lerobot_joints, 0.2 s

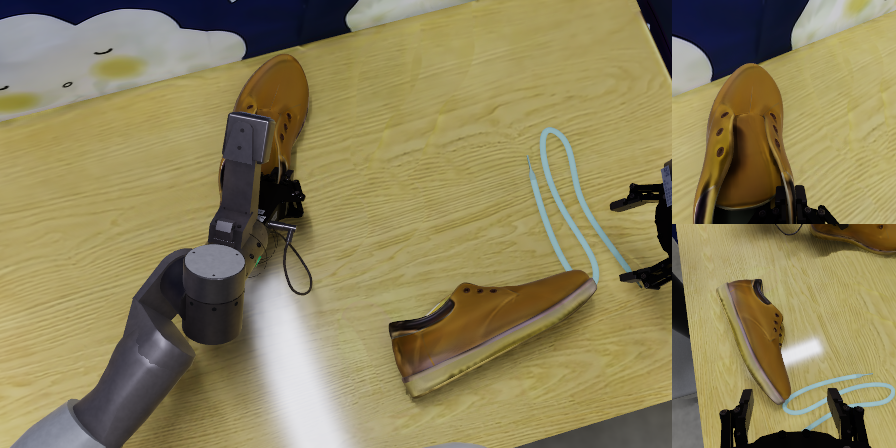R joints -87 66 87 -115 37 9 80, 255 -350 209, 15 60 -79, 97 -24 0, 70. L joints -31 24 56 -105 -68 43 40, 476 -24 70, 62 -44 -65, -50 -86 10, 8. Camera 104 12 1051, 29 -8 -95, -27 -96 0
{"right_j1.pos": -87.1, "right_j2.pos": 65.9, "right_j3.pos": 86.9, "right_j4.pos": -114.9, "right_j5.pos": 37.3, "right_j6.pos": 9.3, "right_j7.pos": 79.6, "right_grip.pos": 99, "left_j1.pos": -30.7, "left_j2.pos": 24.4, "left_j3.pos": 56.4, "left_j4.pos": -104.7, "left_j5.pos": -68.5, "left_j6.pos": 43.4, "left_j7.pos": 40.0, "left_grip.pos": 12}

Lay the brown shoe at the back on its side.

{"right_j1.pos": -87.1, "right_j2.pos": 65.9, "right_j3.pos": 86.9, "right_j4.pos": -114.9, "right_j5.pos": 37.3, "right_j6.pos": 9.3, "right_j7.pos": 79.6, "right_grip.pos": 100, "left_j1.pos": -30.7, "left_j2.pos": 24.6, "left_j3.pos": 56.5, "left_j4.pos": -104.8, "left_j5.pos": -68.3, "left_j6.pos": 43.3, "left_j7.pos": 39.7, "left_grip.pos": 0}
